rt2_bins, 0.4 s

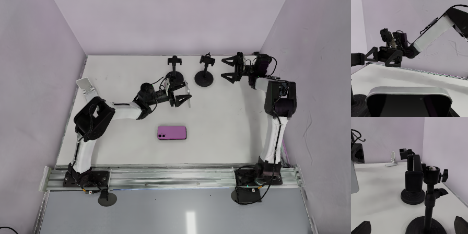R 525 -272 163, 16 99 -1, 99 -16 0, 93. L 363 -72 205, 22 -97 8, -98 -21 4, 71. Camera -150 -24 948, 45 1 -89, -1 -100 -1

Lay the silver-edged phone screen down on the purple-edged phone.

0 97 150 124 119 131 143 0 129 128 129 127 128 128 175
